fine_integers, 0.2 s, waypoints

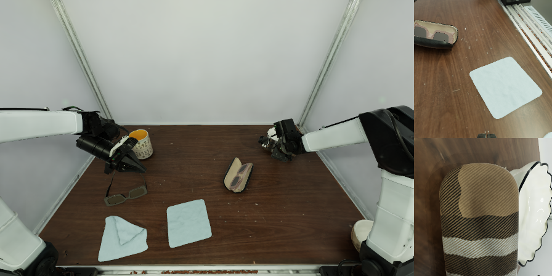R 479 -346 58, 70 -28 -66, 57 -35 75, 71. L 255 212 171, -21 -85 -48, -97 24 1, 0. Camera -87 6 580, 77 0 -63, -1 -100 0
47880,-34557,5807,20506,12196,6520,7130,25452,21206,17147,13421,-17041,7896,0

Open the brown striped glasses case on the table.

48382,-34272,4937,20528,12361,6740,7176,25454,21192,17173,13413,-17028,7908,0
